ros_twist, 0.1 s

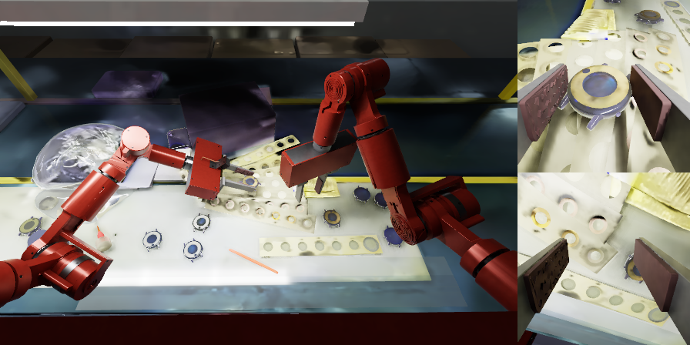R 472 -134 96, 1 0 -100, 42 -91 0, 52. L 540 19 60, 3 -88 -48, -100 -4 1, 48. Base. Head 0 50. Camera 112 0 617, 64 -1 -77, -1 -100 0

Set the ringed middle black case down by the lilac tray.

right_twist: {linear: {x: 0.000, y: 0.000, z: 0.000}, angular: {x: 0.00, y: 0.00, z: 0.00}}
right_gripper: {position: 0.052}
left_twist: {linear: {x: 0.049, y: 0.311, z: 0.003}, angular: {x: 0.06, y: 0.04, z: 0.12}}
left_gripper: {position: 0.041}
cmd_vel: {linear: {x: 0.000, y: 0.000}, angular: {z: 0.00}}
head: {pan: 0.00, tilt: 0.00}
